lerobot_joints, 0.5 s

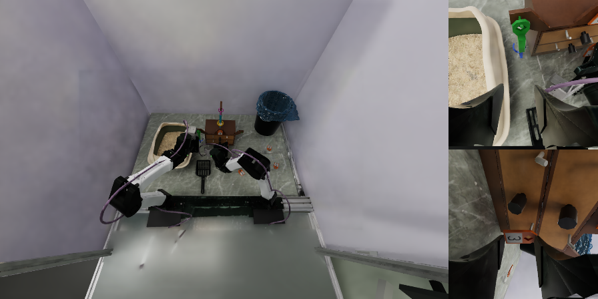R joints 52 120 54 35 49 -67, 389 -56 64, 94 -4 -34, 34 1 94, 46. L joints -31 71 45 -6 -16 -9, 335 150 173, 85 -19 -50, -21 -98 1, 45. Camera -164 2 957, 50 -5 -86, -2 -100 4
{"right_j1.pos": 51.7, "right_j2.pos": 119.8, "right_j3.pos": 54.2, "right_j4.pos": 34.8, "right_j5.pos": 49.4, "right_j6.pos": -66.9, "right_grip.pos": 53, "left_j1.pos": -30.9, "left_j2.pos": 71.0, "left_j3.pos": 45.5, "left_j4.pos": -5.6, "left_j5.pos": -16.0, "left_j6.pos": -8.9, "left_grip.pos": 52}

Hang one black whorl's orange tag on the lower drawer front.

{"right_j1.pos": 51.8, "right_j2.pos": 119.0, "right_j3.pos": 53.9, "right_j4.pos": 35.7, "right_j5.pos": 49.5, "right_j6.pos": -67.3, "right_grip.pos": 40, "left_j1.pos": -30.9, "left_j2.pos": 71.0, "left_j3.pos": 45.5, "left_j4.pos": -5.6, "left_j5.pos": -16.0, "left_j6.pos": -8.9, "left_grip.pos": 52}
